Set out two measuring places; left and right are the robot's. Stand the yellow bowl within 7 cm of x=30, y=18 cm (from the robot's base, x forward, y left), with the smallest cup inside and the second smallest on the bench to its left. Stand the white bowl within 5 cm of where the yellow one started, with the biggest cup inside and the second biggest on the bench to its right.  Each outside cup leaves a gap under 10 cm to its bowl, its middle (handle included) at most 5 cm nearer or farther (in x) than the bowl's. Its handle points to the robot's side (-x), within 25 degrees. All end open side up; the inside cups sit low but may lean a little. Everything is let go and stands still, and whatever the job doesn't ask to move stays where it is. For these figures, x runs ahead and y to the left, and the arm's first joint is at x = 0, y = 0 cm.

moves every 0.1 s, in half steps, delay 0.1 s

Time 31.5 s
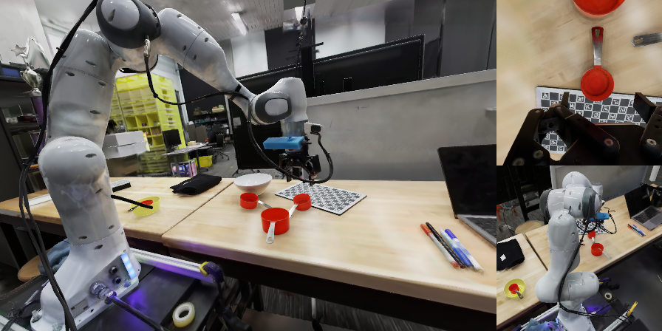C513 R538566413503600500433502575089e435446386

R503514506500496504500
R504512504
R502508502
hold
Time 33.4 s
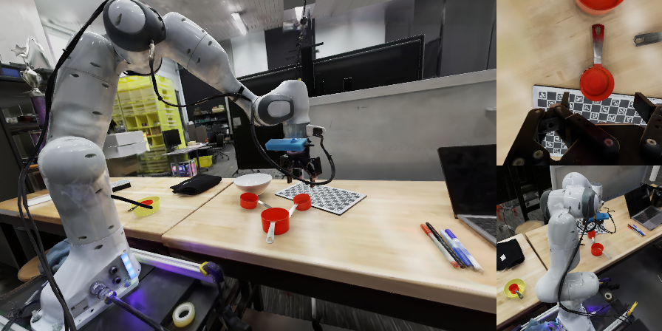C513 R539568414501600500432501573089e436447387

hold
hold
hold
hold
hold
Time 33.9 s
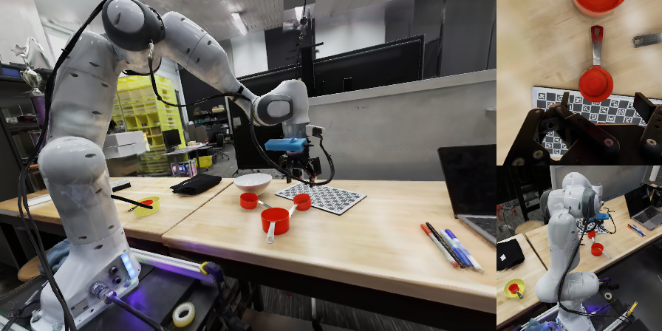C513 R538568414500600500432500573089e436447387

hold
R502514500
R502526500
R504550498500502500500
R508572499500504498500
R514578499
R516576498
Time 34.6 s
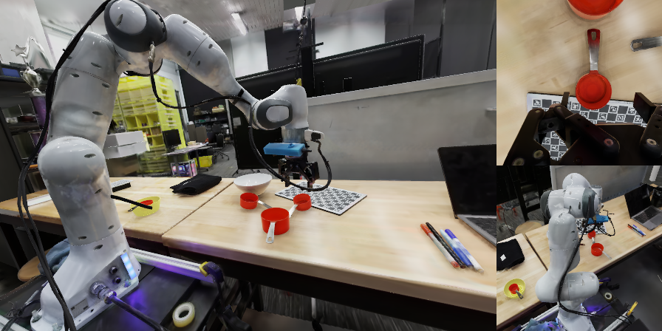C513 R536574413499600500433499575089e437448388

R518560500
R520546500
R520532500
R520524500
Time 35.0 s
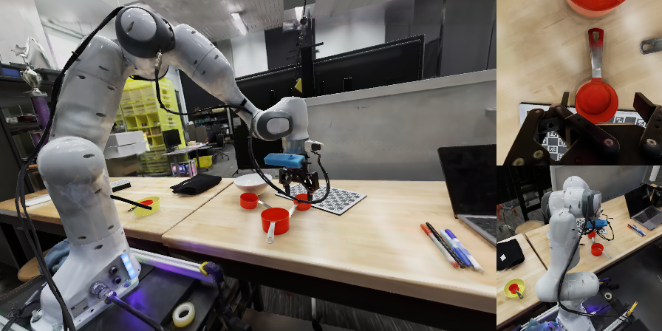C513 R536581413499600500434499575089e440450390

R520518500500498496460
R520516502500498496460
R520514502500498496460
R520514502500498496460
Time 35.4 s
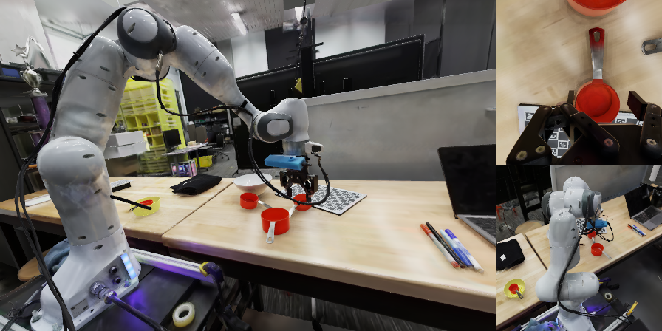C513 R536581413499600500434499575067e440451390

R520514502500498496460
R520514500498498496460
R518514500498500496460
R516514500498500498460
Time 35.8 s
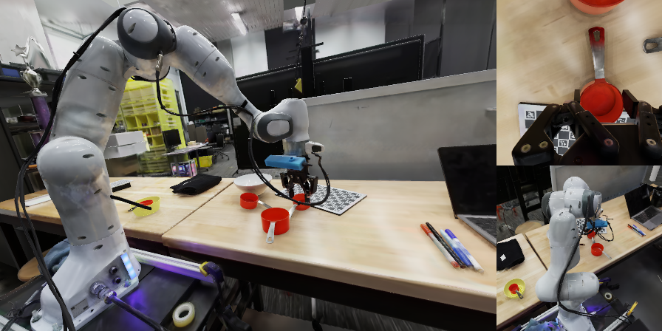C513 R537581414500600501433500575062e441451390

R512512499
R510512499
R510512499
R508512499
R508498499
R506486497
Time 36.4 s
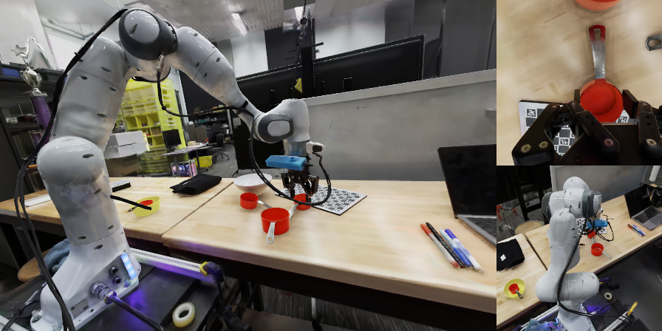C513 R538582414500600500433500575062e441451390

R506454497
R504420496
R500410496
R491408493
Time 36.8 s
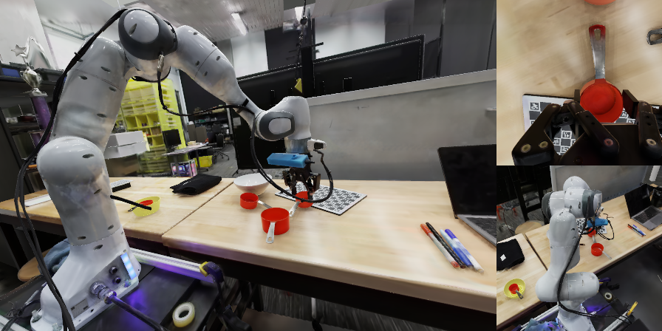C513 R541577415502600501433500574062e440451389

R485430490
R481452490
R481470490494502503490
R481480488494502503490
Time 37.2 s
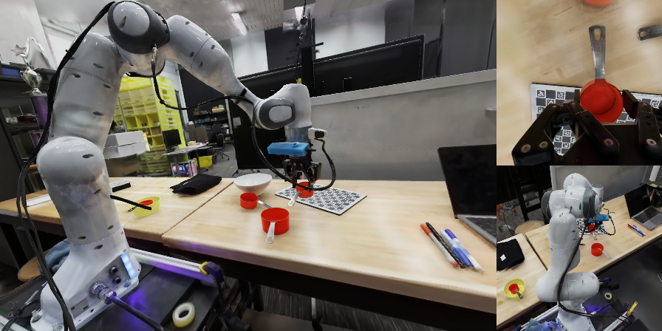C513 R541570415502600503433499574062e438448387

R481482488494502503490
R481482488494502503490
R485482492496502504490
R486484497
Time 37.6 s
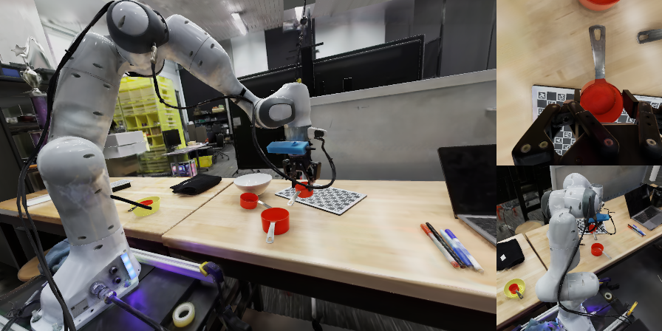C513 R540569414501600500433500574062e437448387

R490490497
R494496497
R496502498
R498504498
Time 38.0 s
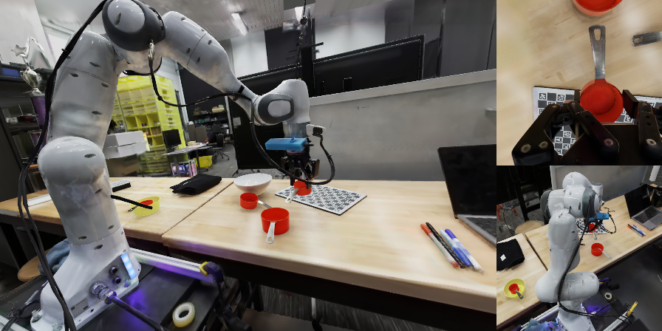C513 R539567413500600500433500574062e436447387

R500504500
hold
R504502502
R504502502
R504502502
R504502502
R504502502
R504502502
R504502502
R504502502
R504502500
R504502500
R504502500
R498490504
R491480505
R456466514
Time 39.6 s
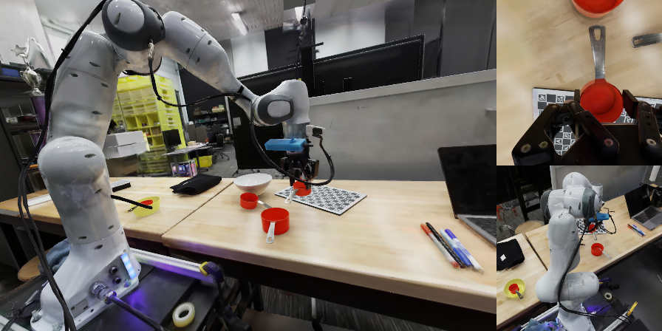C513 R538568414500600500433500574062e435446386

R424454520
R374452529500498500490
R338454536500496500490
R315464537502494500490
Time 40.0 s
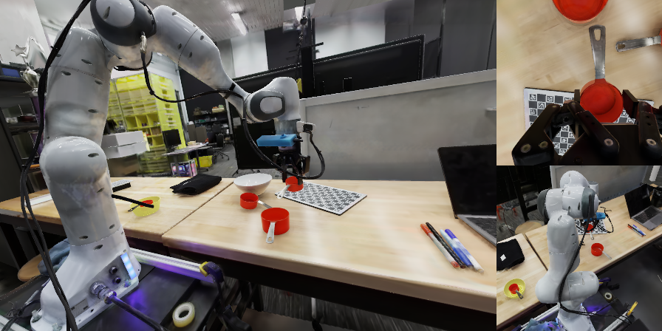C513 R527563419500600498432501573062e428441383

R305472536504492500490
R303480534504490498490
R306484532504490498490
R310486533506490499490
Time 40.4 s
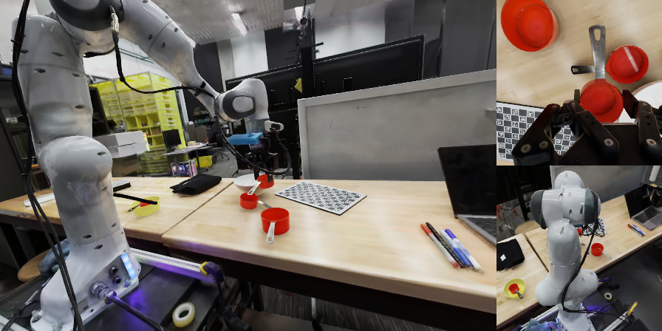C513 R500561426500600498428501569062e414434374

R312486533506490499490
R316486531504490498490
R318488531504490498490
R322488532504490496490
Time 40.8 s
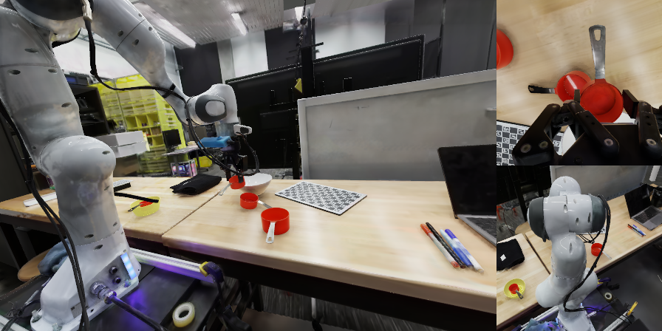C513 R473561434499600499423500564062e403431363

R324488532504490496490
R326488532504490496490
R328490533504492496490
R330490535504492498490
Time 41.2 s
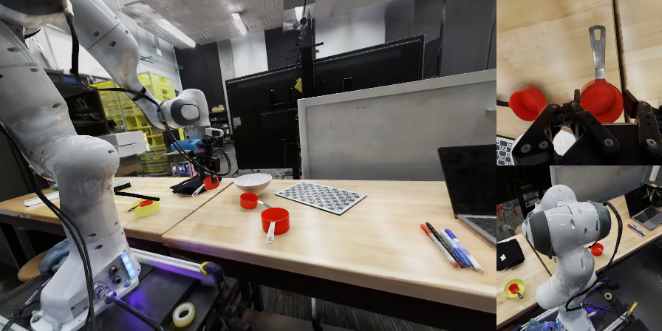C513 R446560441501600499419501558062e395431355

R327490537504492500490
R327492537504492500490
R329492539504492502490
R329492539504494502490
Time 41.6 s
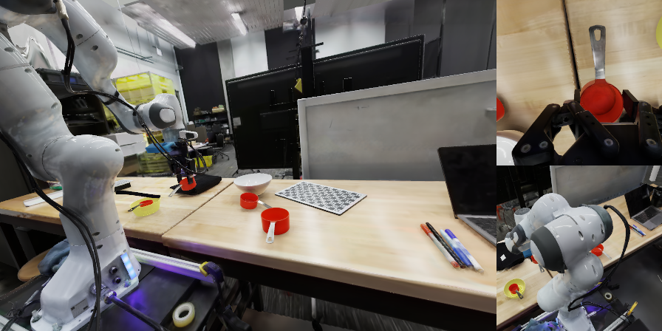C513 R420560447502600500415501553062e390432350

R331494541504494502490
R331496541504494502490
R331496545502492502490
R330502549502492504490
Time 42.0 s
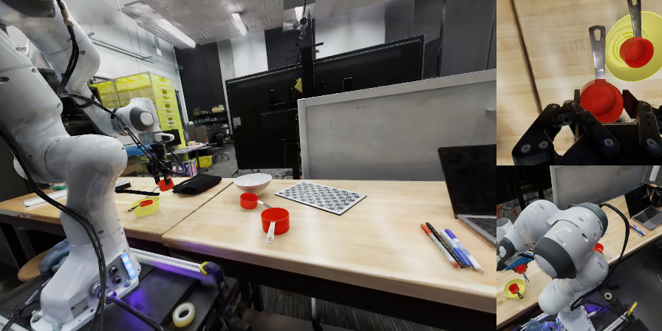C513 R394559453502600503412501547062e389432350

R327506555500492504490
R327520559497494506490
R325532558495494506490
R335554557495496506490
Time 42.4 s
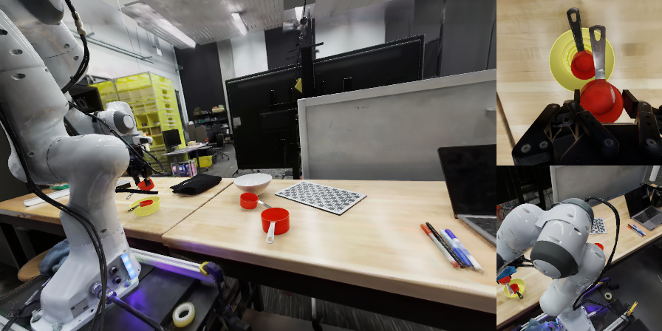C513 R369560459503600505409500542062e387431358

R348572555495498506490
R391588545494500503490
R426594535494502503490
R459584526494502503490
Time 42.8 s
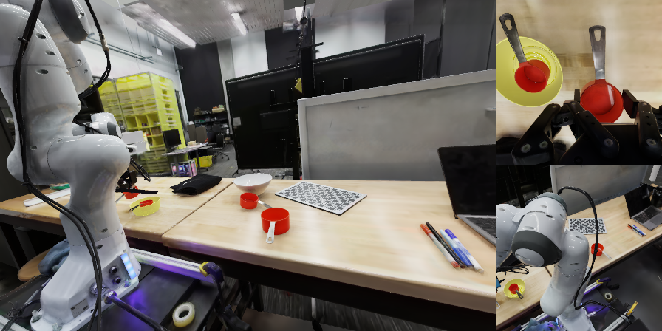C513 R350571464502600505408500540062e387432375

R478570520496504504490
R488548517
R496532516
R500518516
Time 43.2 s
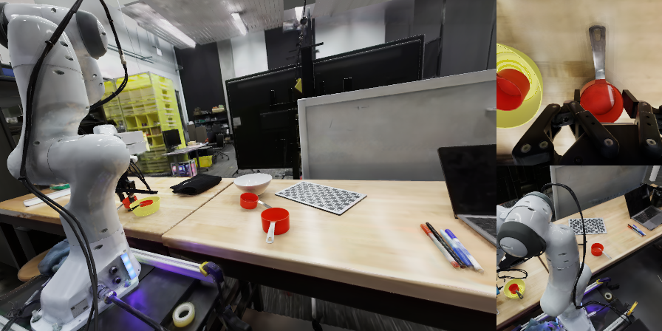C513 R347580465501600503408499540062e387435386

R503512514
R501512512
R501512510
R501512510
